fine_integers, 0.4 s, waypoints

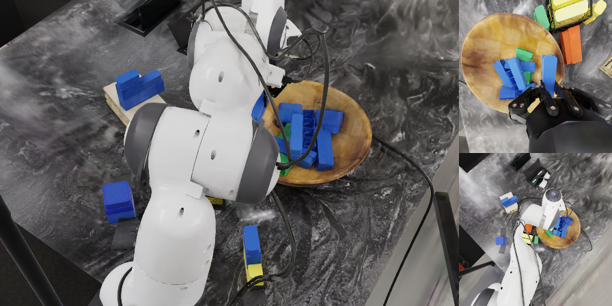R 616 82 153, 1 -2 -100, -7 100 -2, 27. Camera -258 -250 1070, 58 27 -77, 43 -90 0
61630,8163,15267,-1062,31340,-308,2670

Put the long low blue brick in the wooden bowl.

62759,7473,12542,-1400,31400,-47,46
